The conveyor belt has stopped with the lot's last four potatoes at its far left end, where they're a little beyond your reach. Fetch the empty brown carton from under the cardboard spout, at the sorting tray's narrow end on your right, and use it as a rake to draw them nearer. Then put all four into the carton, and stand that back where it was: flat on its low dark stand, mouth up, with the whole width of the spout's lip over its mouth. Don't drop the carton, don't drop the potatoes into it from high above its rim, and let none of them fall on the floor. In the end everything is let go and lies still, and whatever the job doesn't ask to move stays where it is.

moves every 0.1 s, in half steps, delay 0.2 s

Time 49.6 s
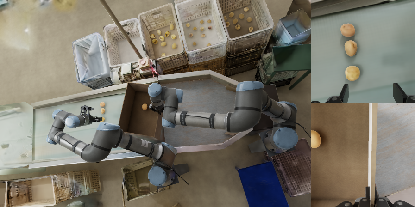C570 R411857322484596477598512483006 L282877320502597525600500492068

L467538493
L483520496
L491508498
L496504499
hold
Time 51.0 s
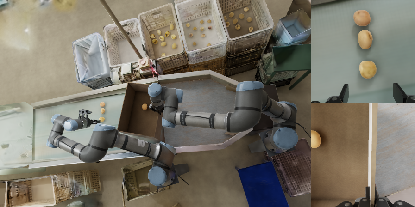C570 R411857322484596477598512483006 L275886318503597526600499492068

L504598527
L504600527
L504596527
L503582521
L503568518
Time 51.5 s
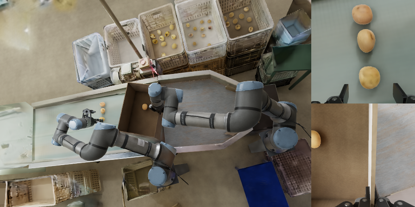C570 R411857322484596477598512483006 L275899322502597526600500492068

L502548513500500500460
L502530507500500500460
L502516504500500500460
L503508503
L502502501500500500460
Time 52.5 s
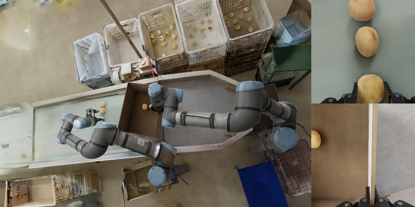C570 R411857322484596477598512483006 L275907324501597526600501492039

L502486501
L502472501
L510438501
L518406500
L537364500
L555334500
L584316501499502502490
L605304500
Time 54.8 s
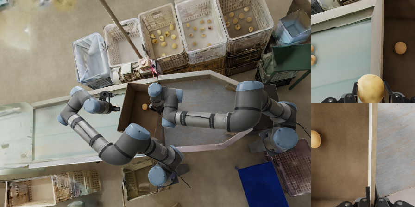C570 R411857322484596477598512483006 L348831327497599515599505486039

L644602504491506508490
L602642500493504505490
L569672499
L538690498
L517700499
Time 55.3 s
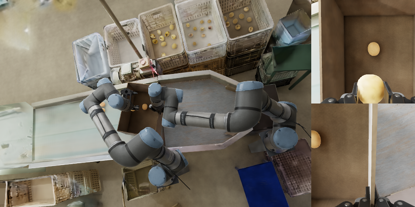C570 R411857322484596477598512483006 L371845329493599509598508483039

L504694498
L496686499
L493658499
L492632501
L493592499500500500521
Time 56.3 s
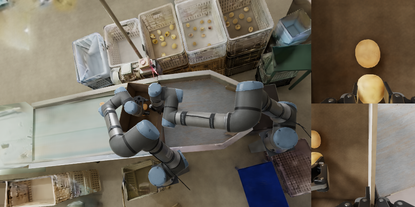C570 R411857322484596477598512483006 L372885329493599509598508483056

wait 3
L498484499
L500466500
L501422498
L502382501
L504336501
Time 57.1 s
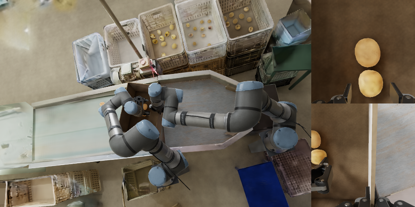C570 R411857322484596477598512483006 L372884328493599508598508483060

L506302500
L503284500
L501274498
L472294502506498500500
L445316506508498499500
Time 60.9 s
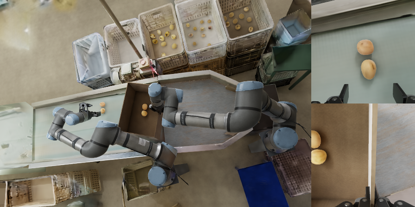C570 R411857322484596477598512483006 L274885334502594534600501492068

L505588534
L506598539
L504598538
L504594535
L504578529
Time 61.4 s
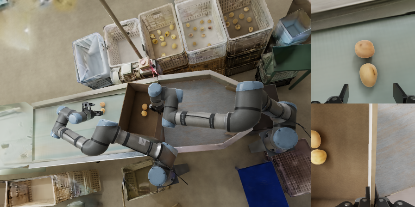C570 R411857322484596477598512483006 L275896339503594534600500492068

L503566524
L501546517500500500460
L501530511500500500460
L501516508500500500460
L500506506
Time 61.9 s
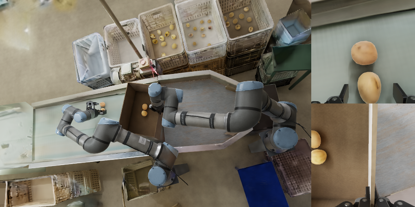C570 R411857322484596477598512483006 L276906342503594534600499492068

L500500503500500500460
L500498500500500500460
L500498500500500500464
L500498500500500500464
L500498500500500500464
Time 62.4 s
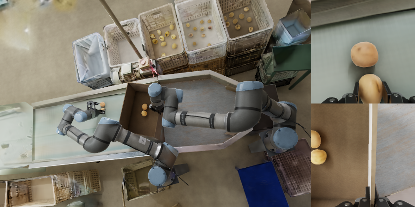C570 R411857322484596477598512483006 L276907343503594534600499492037

hold
L500484500
L500472500
L508438497
L517404496
L538364490
L558336484499500502490
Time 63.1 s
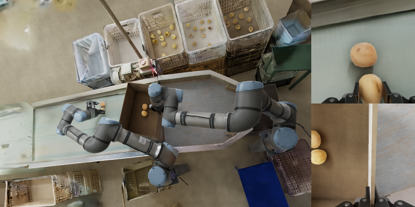C570 R411857322484596477598512483006 L276903343503594534600499492037

L585318478496500502490
L606308472
L622304468495502503490
L633304464495502503490
L639304464495502503490
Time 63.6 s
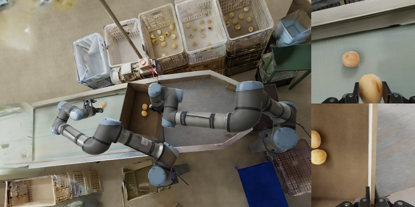C570 R411857322484596477598512483006 L287878340503594533600500492037

L643304462495502503490
L644308460495502503490
L647312460495502503490
L657334455492502503490
L665354452488502505490
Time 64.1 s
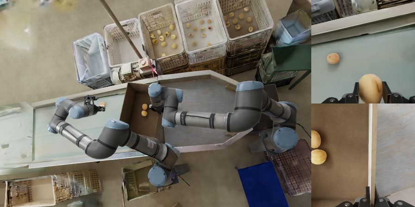C570 R411857322484596477598512483006 L308849335502595530600501491037

L683390446482504508490
L695422441478506510490
L711452435474508512490
L719474432471508512490
L712504434471508512490
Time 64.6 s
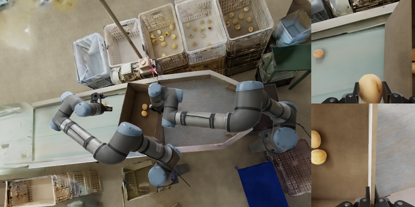C570 R411857322484596477598512483006 L334831328499598522599503489037

L702528436473508513490
L670568446477506512490
L641602455482506508490
L600644467488504505490
L569674478492502503490
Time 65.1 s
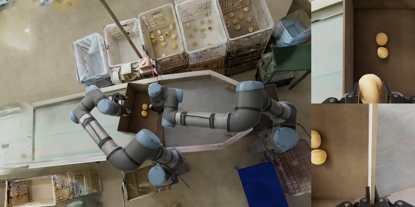C570 R411857322484596477598512483006 L364835319494599508598507484037

L539692486
L519702493
L505698497
L497690497
L494662498
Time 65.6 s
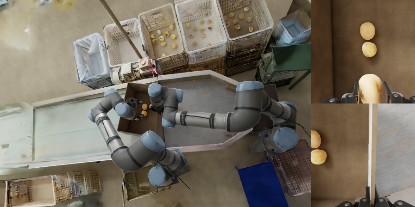C570 R411857322484596477598512483006 L371862317493600505598508483037

L494636498
L494596498500500500524
L496566499500500500524
L498538499500500500524
L498522499500500500524
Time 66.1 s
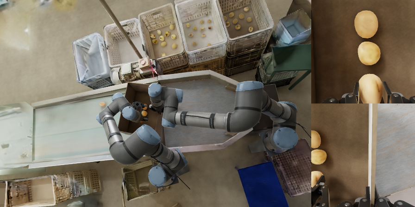C570 R411857322484596477598512483006 L371883317493600505598508483037

L498512499500500500523
L500506497500500500507
hold
hold
hold
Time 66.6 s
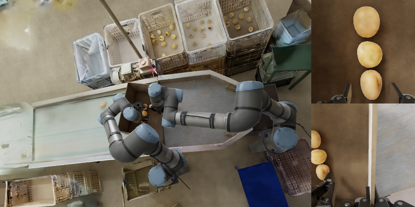C570 R411857322484596477598512483006 L370885317493600505598508483061

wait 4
L502472501
L502444501
L502394501
L504352501
L506314500
L507288498
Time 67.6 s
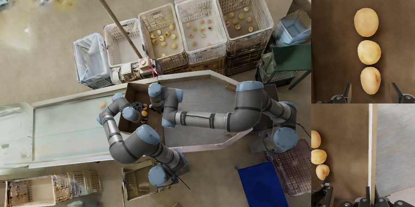C570 R411857322484596477598512483006 L371878316493600505598508483060

L497282503503500500500
L489282507506500500500
L455314522513498498508
L422344536520498496508
L377390558531496492508
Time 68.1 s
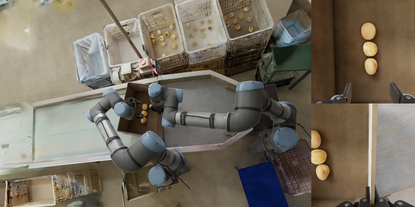C570 R411857322484596477598512483006 L370847317493600506598508483060

L341426575538496490508
L312456587544494488500
L295472596547494488500
L290496592547494488500
L290516586546494489500
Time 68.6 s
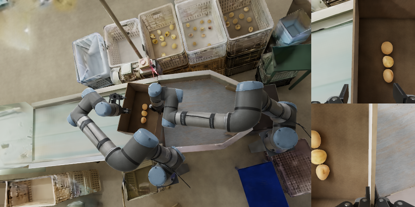C570 R411857322484596477598512483006 L349833327498597524599506487068

L298554570539496491500
L309586555532496493500
L319622540526498494500
L328648529521498494500
L334666522518498494500
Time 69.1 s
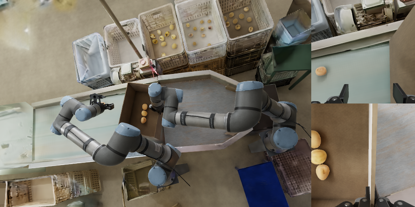C570 R411857322484596477598512483006 L319839339501590543599503490068

L338676517517498496500
L339680515517498496500
L341682514517498496500
L352672513514498496500
L362662511514498496500
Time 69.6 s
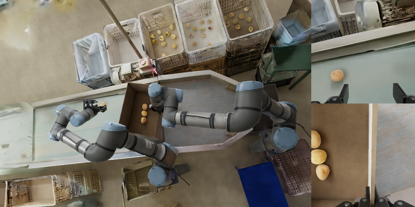C570 R411857322484596477598512483006 L295864342503586552600501491068

L390632509511498496500
L413604507508498497500
L444568504
L466542503
L482524503
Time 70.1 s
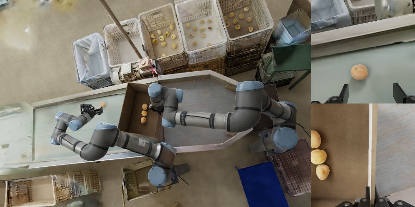C570 R411857322484596477598512483006 L277884343504582557600500492068

L492512501
L496508502
L499504502
hold
hold
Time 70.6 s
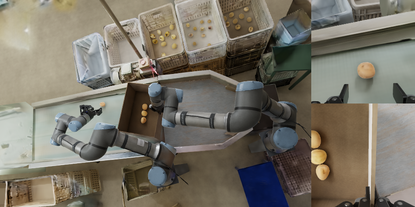C570 R411857322484596477598512483006 L275887344504582557600500493068

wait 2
L502508504
L502516510
L500538524
L499558536
L499574547500502503500
L500584555
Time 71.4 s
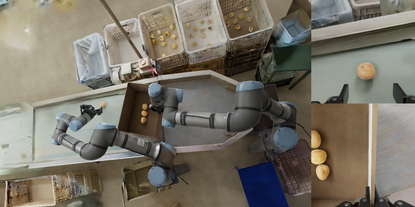C570 R411857322484596477598512483006 L275890345505582557600499493068

L500584555
L501580554
L502568547
L502558538
L501540527500500500460
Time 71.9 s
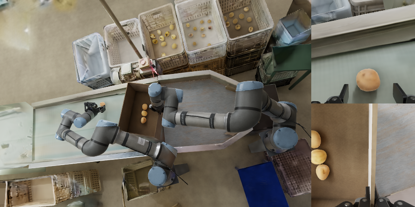C570 R411857322484596477598512483006 L275902353504582557600500492068

L500526518500500500460
L499514510500500500460
L499506507
L499500504500500500460
L499498502500500500460
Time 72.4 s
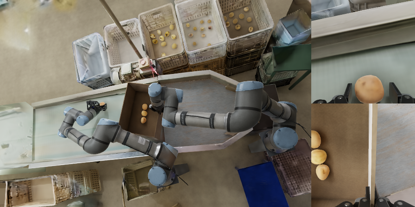C570 R411857322484596477598512483006 L275907356504582557600500492042

L500498500500500500460
L500498500500500500460
L500500500500500500460
hold
L501478498
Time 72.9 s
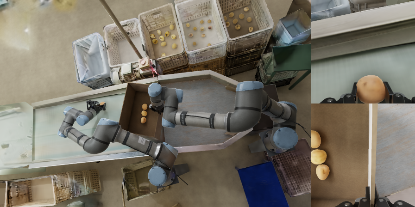C570 R411857322484596477598512483006 L275906357504582557600500492041

L501456498
L514414493
L524374487499500502490
L553342475496500502490
L577324463493500502490
L601314452492500503490
L619310444492500503490
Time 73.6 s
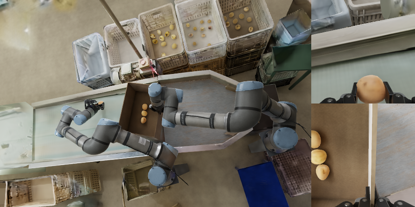C570 R411857322484596477598512483006 L279891355505582557600500492041

L630310437492502503490
L638310434490502502490
L641312434490502502490
L642312432489502504490
L644316431489502504490
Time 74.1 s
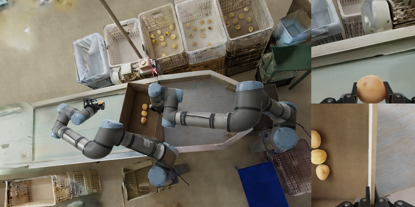C570 R411857322484596477598512483006 L297863346504585553600501491041

L645320429488502505490
L653344420482502506490
L660368411475502508490
L674406398465502510490
L684438386456504512490
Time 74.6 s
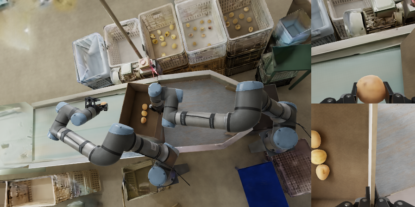C570 R411857322484596477598512483006 L319837336502589546599502490041

L693466376449504514490
L697482368444506516490
L693502370444506516490
L684518373446506514490
L660556392456506512490
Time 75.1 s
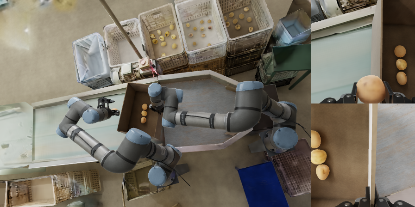C570 R411857322484596477598512483006 L347830319497597523599506487041

L635590410462504510490
L599634437475504508490
L568670458485502505490
L539690476492500503490
L520700486
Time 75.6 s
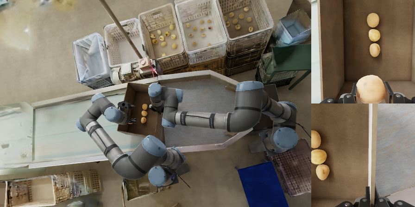C570 R411857322484596477598512483006 L368843305493600503598508483041

L506702492
L497696497
L494672498
L493648499
L494606498500500500520
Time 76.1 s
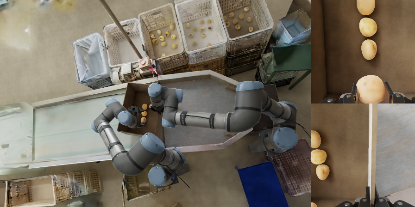C570 R411857322484596477598512483006 L370872304492600501598508483041

L496572499500500500520
L497542497500500500520
L498524499500500500520
L498512499500500500519
L500506497
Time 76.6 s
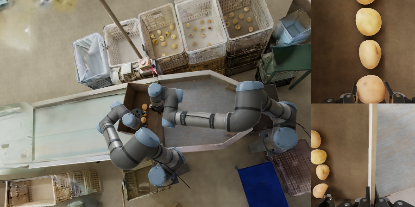C570 R411857322484596477598512483006 L369885304492600501598509483057

hold
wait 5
L500486503
L500476503
L502444501
L502416501
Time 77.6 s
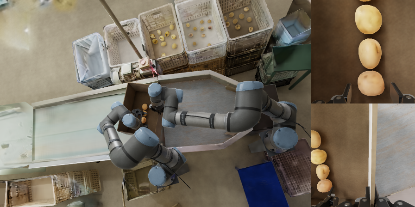C570 R411857322484596477598512483006 L369885304492600501598508483061

L504372501
L504338501
L503306500
L503286500
R516500503 L489278501
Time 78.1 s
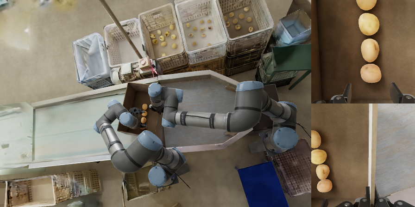C570 R411857322484596477598512483006 L369869304492600501598508483061

R530498505 L476276503
R568498513500496500495 L452286507
R599494519 L433298511
R645494527499492502495 L421328512
R683494532500492503495 L415356514
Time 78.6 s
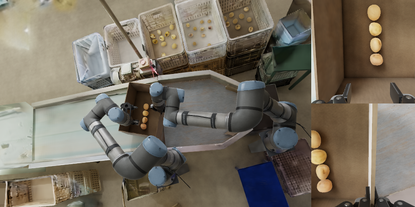C570 R416857323485596477598512484006 L365836305492600501598508483061

R713494537500490503495 L424394512
R733494541500490503495 L437422509
R743494542500490503495 L458450506
R749496544499490504495 L475470505
R750496543499490504495 L486484504
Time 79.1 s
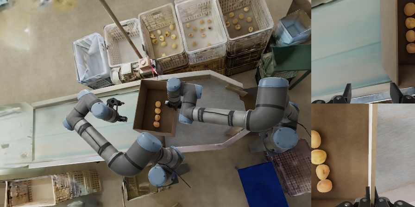C570 R445856328485596476599512488006 L354818306492600501598509483061

R753496543499490504495 L493492502
R753498543500490503495 L496496502
R753500543500490503495
R753504543502490501495
R751508541500490500495
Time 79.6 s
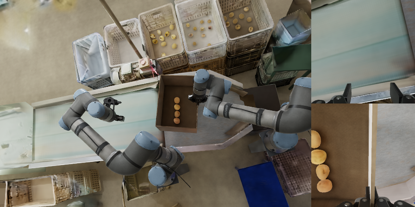C570 R482856335484596475599514493006 L352816306492600501598509483061

R751514541500490500495
R751520541498492499495
R751524541500492497495
R751526541500492497495
R751528541500492497495
